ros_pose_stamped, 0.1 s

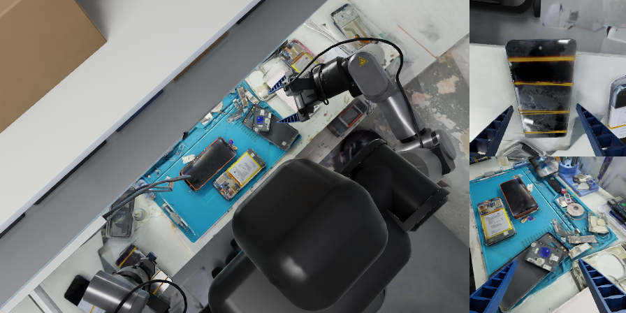R 279 -279 90, 35 66 -67, 88 -47 0, 87. L 210 338 34, 5 6 -100, -10 99 5, 88. Camera 152 15 1051, 11 -10 -99, -69 -72 0
right_pose: {position: {x: 0.2793, y: -0.2787, z: 0.0896}, orientation: {x: -0.784, y: -0.470, z: -0.347, w: 0.210}}
right_gripper: {position: 0.0870}
left_pose: {position: {x: 0.2097, y: 0.3380, z: 0.0340}, orientation: {x: -0.050, y: 0.998, z: 0.028, w: 0.027}}
left_gripper: {position: 0.0883}

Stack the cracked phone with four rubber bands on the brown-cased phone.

right_pose: {position: {x: 0.2792, y: -0.2785, z: 0.0897}, orientation: {x: -0.784, y: -0.469, z: -0.347, w: 0.210}}
right_gripper: {position: 0.0863}
left_pose: {position: {x: 0.2099, y: 0.3371, z: 0.0302}, orientation: {x: -0.050, y: 0.998, z: 0.027, w: 0.027}}
left_gripper: {position: 0.0886}
